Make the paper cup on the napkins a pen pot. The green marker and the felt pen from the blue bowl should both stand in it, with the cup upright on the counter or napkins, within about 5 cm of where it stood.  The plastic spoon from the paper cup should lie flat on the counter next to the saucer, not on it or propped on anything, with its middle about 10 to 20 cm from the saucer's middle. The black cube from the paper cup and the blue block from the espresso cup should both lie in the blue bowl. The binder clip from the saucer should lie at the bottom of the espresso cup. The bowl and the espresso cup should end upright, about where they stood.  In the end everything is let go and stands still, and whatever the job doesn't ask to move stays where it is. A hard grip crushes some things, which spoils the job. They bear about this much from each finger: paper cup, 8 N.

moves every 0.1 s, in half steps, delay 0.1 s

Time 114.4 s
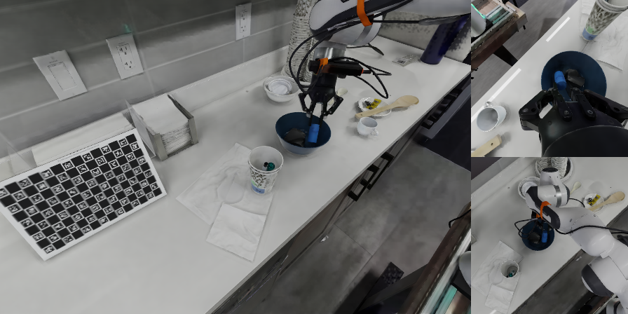C548 R563626401491585448402501518028e617518338

R497514507
R497510507
R497508507
R497506507
R499506506503502501515
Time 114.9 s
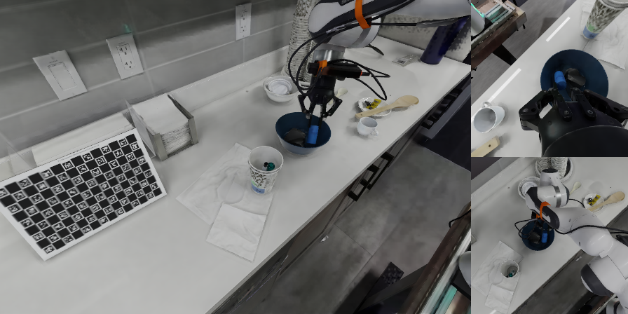C548 R563627401491585449402501519028e616518338

R499504503500500500515
R501502502500500500515
R500502500500500500508
hold
hold
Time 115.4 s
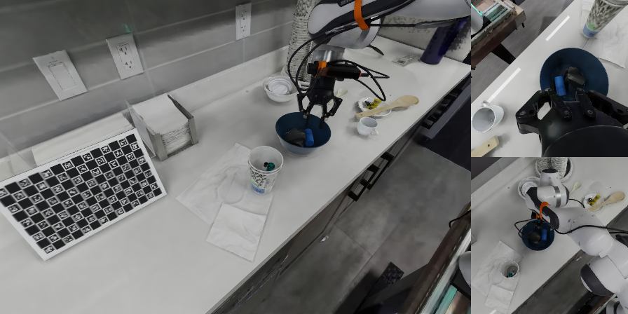C548 R562628402491586449402500519043e616518338

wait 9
R501492502
R502484503
R504460509
R506438513
R519424518501506497500
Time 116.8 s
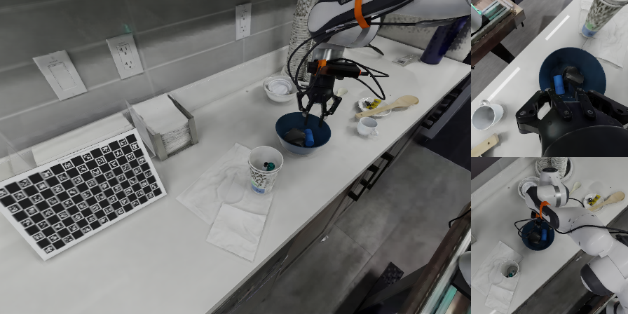C548 R562625404490586450402499519043e617518338

R530418521501512494500
R553434525503526491500
R569452529507534488500
R585476530507542486500
R592494531512548485500
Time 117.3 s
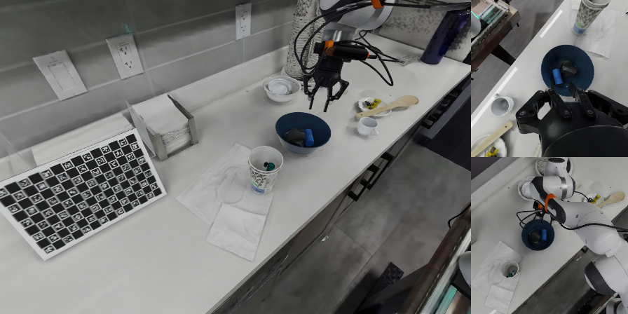C548 R568616413484588456405499533043e620515338

R594506529513550484500
R591508526515552486500
R589506523515552486500
R590504520515552486500
R590504520513550487493
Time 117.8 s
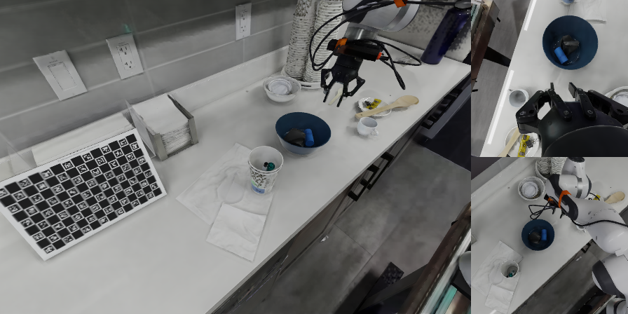C548 R583619424479593471421501561043e626511336

R588504521513550487493
R588504521511550483495
R585504520510550482500
R584506522508550480500
R582506523506550480500
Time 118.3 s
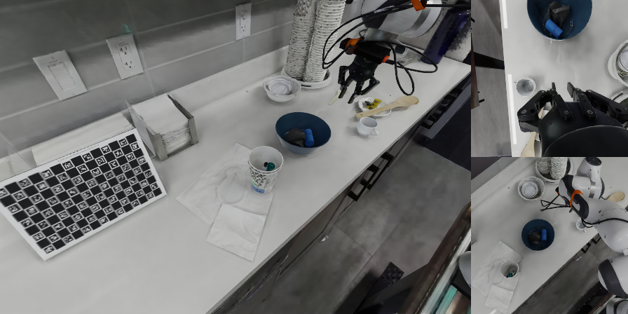C548 R597622433479596484441500581035e629508335

R581506525506552480500
R582506527505552478500
R583510532505550478500
R582514534503550476500
R560514523503536479500
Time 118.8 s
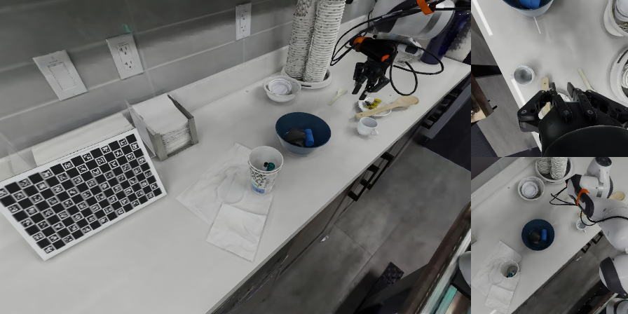C548 R612623441484599494471501596035e630508335

R555514521501532480500
R549510523502530482500
R548506526502530482500
R538502521503522483500
R534500519502520484500
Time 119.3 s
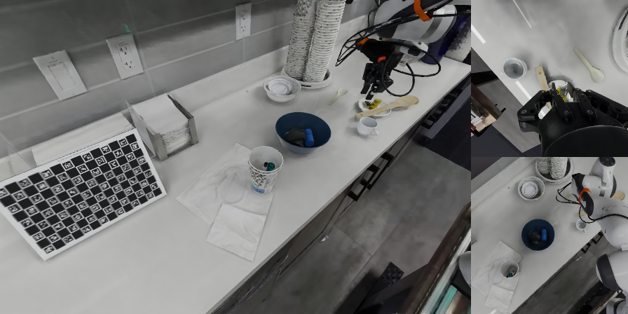C548 R622626446491600498492502600035e628511338

R530500516503518486500
R529498515501516487500
R528498513501514487500
R525498512501512487500
R521496510500510488500
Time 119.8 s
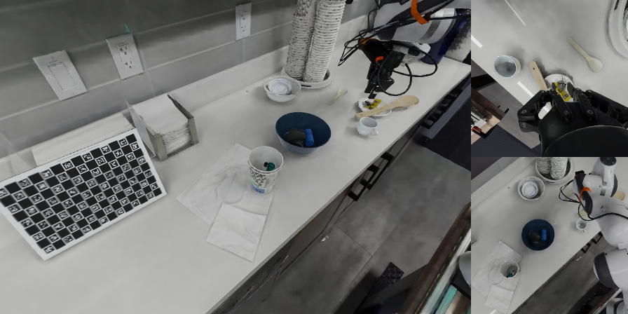C548 R626627449495600499502501600035e627512339

R520496508500510488500
R521496510500510488500
R519496507501510490500
R517496503501506490500
R513494501500504493500
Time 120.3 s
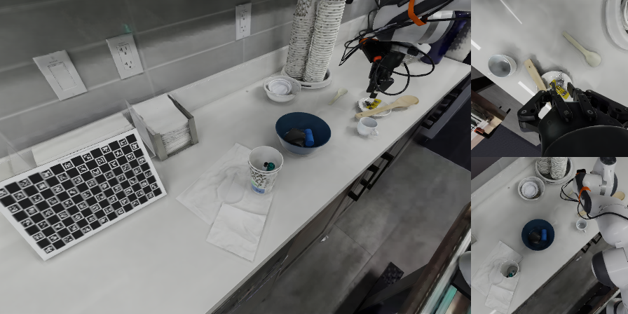C548 R628627450497600500507500600035e626513340

R509492499500502493500
R507492500500502493500
R507492500500502493500
R504494499
R502496496
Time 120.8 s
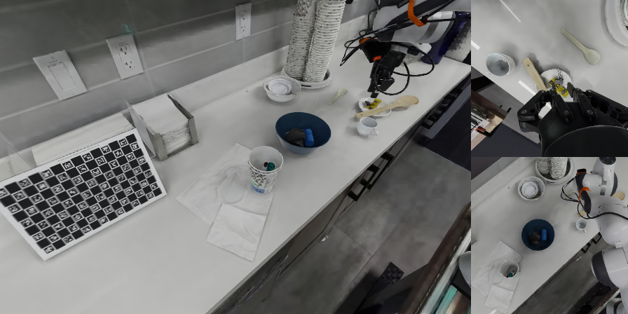C548 R630627451499600500508500600035e626514340

R501498497
R499498496
hold
hold
R501502497
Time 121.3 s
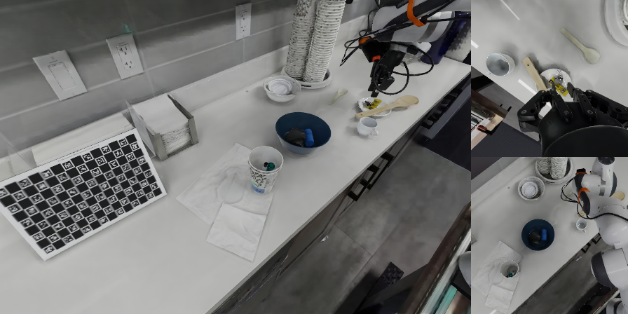C548 R630627451501600501508499600035e625514340

R501502497
R499502496
R499502496
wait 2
R501506497
R501512497
R500528500
R499538503
R497540507
R495540511
R494534513503500505500
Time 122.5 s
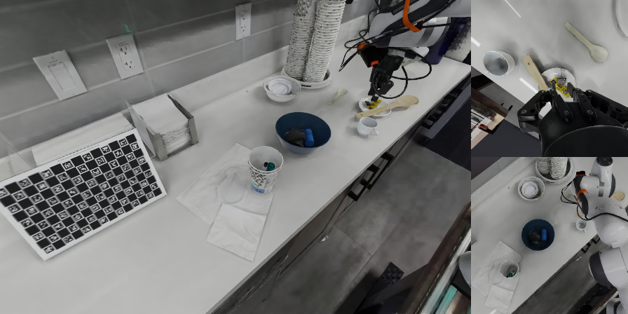C548 R630631449503600498508502600035e624515341

R494530516504500507500
R492526517504500507500
R493524519505498508500
R493522519505498508500
R493522519505498508500
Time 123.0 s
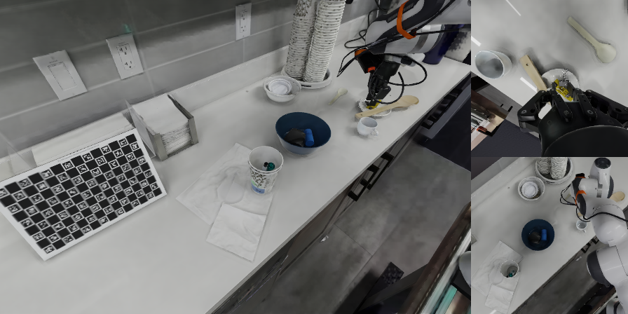C548 R631635449504600497509502600035e623517343

R492518517505498508500
R492512517505498508500
R492508517504498507500
R492506517504498507500
R492506517504498507500
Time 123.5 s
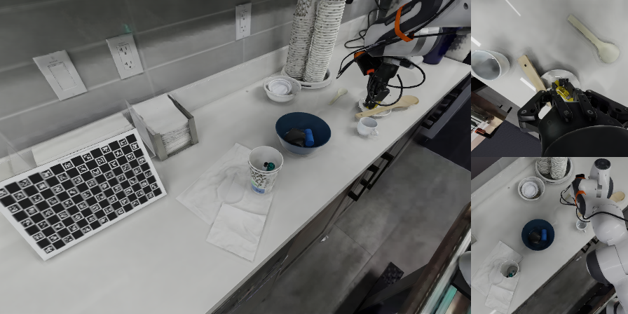C548 R631637449503600497509502600035e623518343

R492506517504498507500
R494504516504498507464
R496504512503498505464
R497502507501498502467
R498500504502500499477
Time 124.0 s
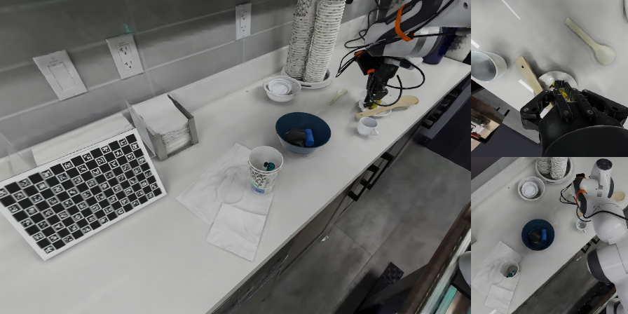C548 R630638451500600499508501600020e623518344

R498500501502500499481
R499502498500500500482
R499502498500500500482
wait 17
R501498497
R501492497
R501478497
R501462497
R501448497
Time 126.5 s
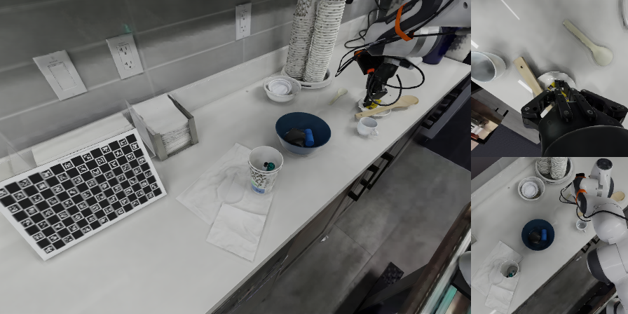C548 R629637452500600500507500600017e623518344

R503434498
R505432497
R506434494
R508446490
R509454489
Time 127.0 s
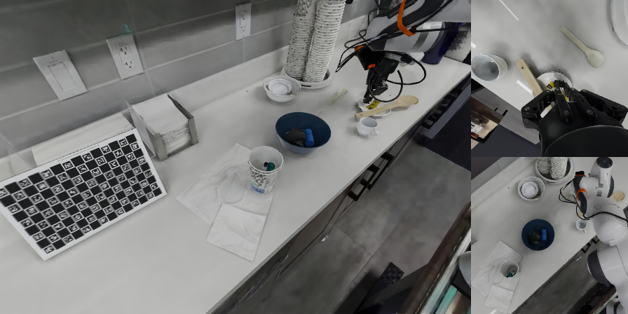C548 R628633453499600502507498600017e623517343

R511462488495502496490
R511466488495502496490
R511466488495502496490
R511466488496502498490
R509468492
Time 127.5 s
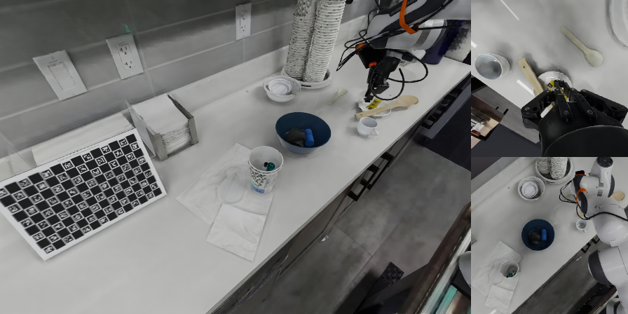C548 R629631452500600501507499600017e624516342

R506474494
R502486496
hold
R499506498
R500510500
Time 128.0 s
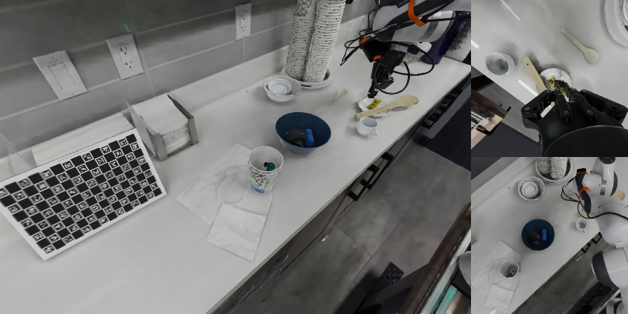C548 R630627451500600500508500600017e626514340

R500510500
R500510500
R501508502
R501506504
R502504506
R502504506
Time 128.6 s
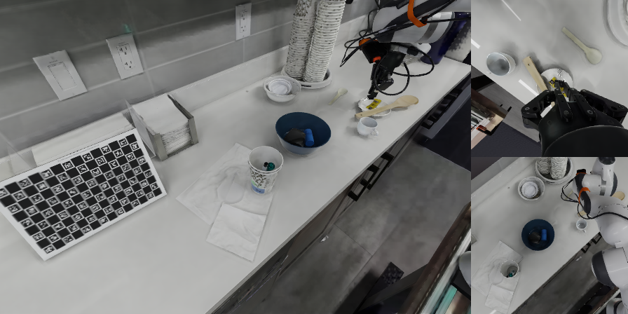C548 R630627450500600500507500600017e626514340

R502502506
R500502507
R500500507
R500500507
R501500504
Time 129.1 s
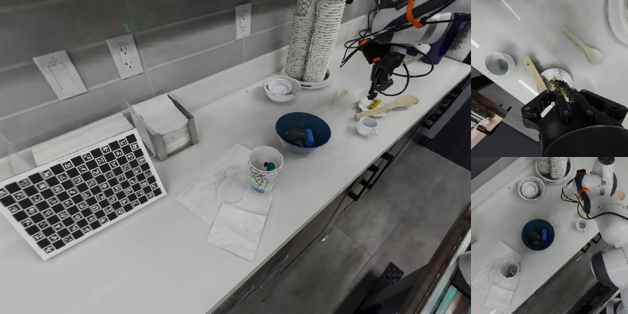C548 R630628451500600500507500600017e626514340

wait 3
R496496498498500504490
R497494495498500508490
R492486484500500519490
R487478473501500531490
R480466458501498545490
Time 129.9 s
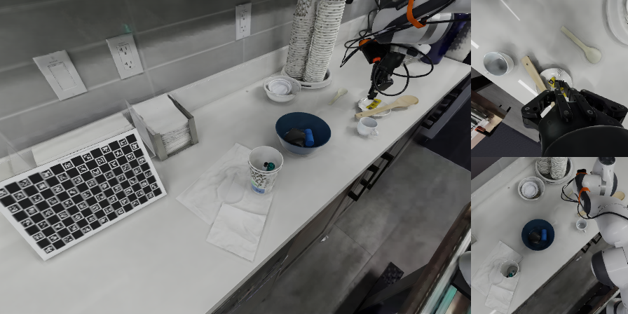C548 R630628451498600500508500600017e628513340

R475456444503496555490
R472448435505494562490
R470444429504494564490
R467442424504494564490
R463442422504494564490
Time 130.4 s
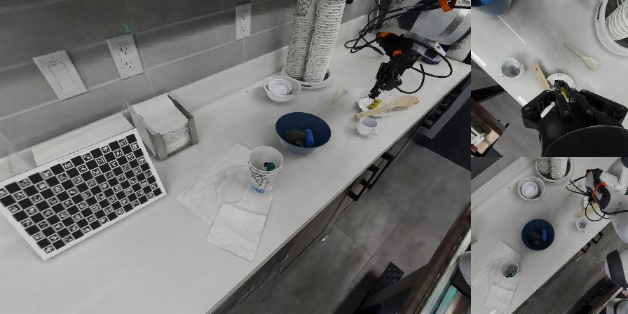C548 R628623446471596502507500600017e636507337

R463442422502494565490
R463444422504494564490
R463450422503494563490
R463454419503494563490
R462462417503496563490
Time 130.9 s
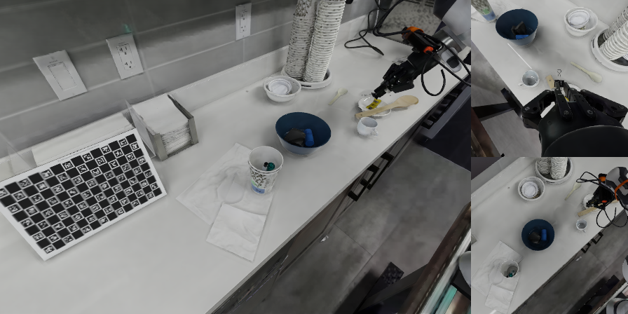C548 R623616434438578502505501600017e647502332

R462468417505496562490
R462474417506498563490
R463476419506498563490
R466486427505498559490
R472498435505500552490
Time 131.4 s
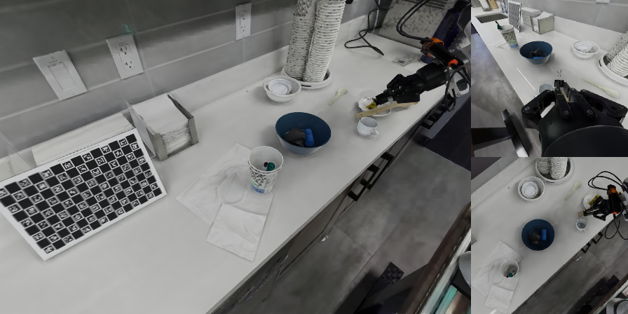C548 R618614421416555500502502600017e651501331

R479518457505500540490
R485532474504502528490
R488534486503502519486
R492524496503502515500
R493518500503502512500
